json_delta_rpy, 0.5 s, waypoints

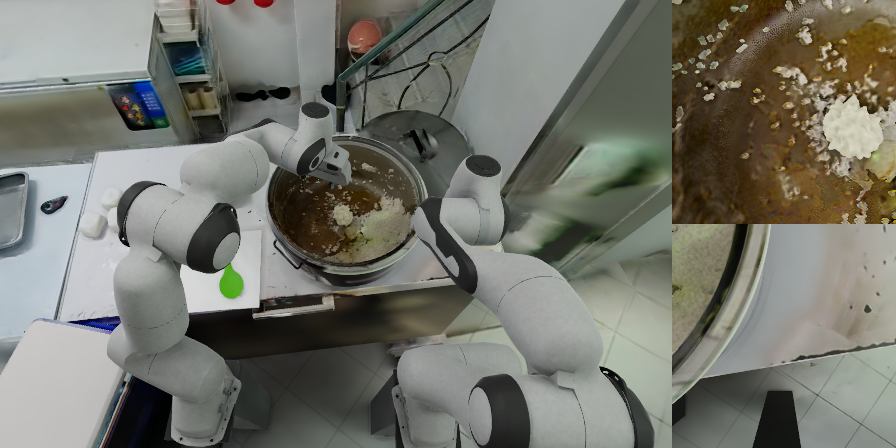R 344 -323 577, -1 0 -100, -1 -100 0, 46. L 556 28 499, -1 1 -100, -31 -95 0, 78. Camera -165 -37 1478, 50 0 -86, 4 -100 2

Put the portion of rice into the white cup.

{"right": {"position": {"x": 0.0, "y": -0.1, "z": 0.1}, "rotation": {"roll": 0.1, "pitch": 0.0, "yaw": 0.0}, "grip": 0.60}, "left": {"position": {"x": -24.2, "y": -72.3, "z": -139.7}, "rotation": {"roll": -2.5, "pitch": 0.0, "yaw": 4.5}}}
